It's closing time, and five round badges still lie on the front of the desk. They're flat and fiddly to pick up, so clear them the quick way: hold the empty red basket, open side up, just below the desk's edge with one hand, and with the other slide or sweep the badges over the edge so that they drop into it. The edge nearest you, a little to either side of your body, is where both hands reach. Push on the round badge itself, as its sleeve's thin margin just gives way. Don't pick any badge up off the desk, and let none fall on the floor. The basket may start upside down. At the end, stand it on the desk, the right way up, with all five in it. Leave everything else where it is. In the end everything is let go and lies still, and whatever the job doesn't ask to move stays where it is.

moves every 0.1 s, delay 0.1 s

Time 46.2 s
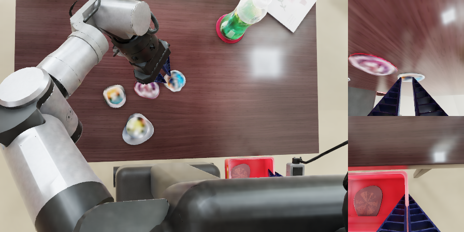C579 R617730225498586552600500504005e621610156 L532718291546585474549500587023e469631260

L499502504
L500501503
L501500503
L500501503
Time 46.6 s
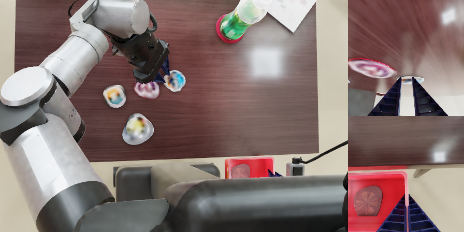C579 R617730225498586552600500504005e621610156 L532719291546585474549501587022e470631260

L500501502
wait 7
L499500502
L499499501
L502499500
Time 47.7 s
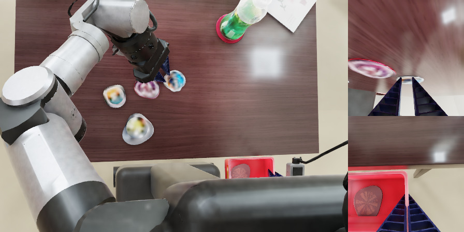C579 R617730225498586552600500504005e621610156 L532719292546585474549500587022e470631260

L504499499
L508500496
L511500494500501500500
L513500493500505499500
